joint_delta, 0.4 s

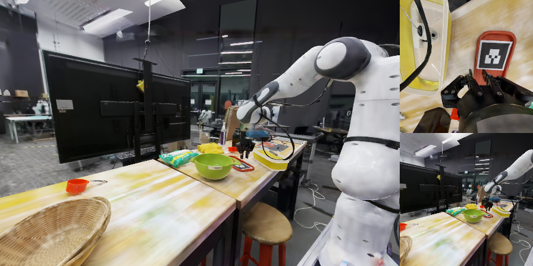R joints -10 2 -6 -127 1 129 -1, 515 -147 43, 1 1 -100, 26 97 1, 35. Camera -15 610 341, 79 -59 -17, -60 -80 3

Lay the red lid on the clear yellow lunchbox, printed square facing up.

R501536500496500534521497
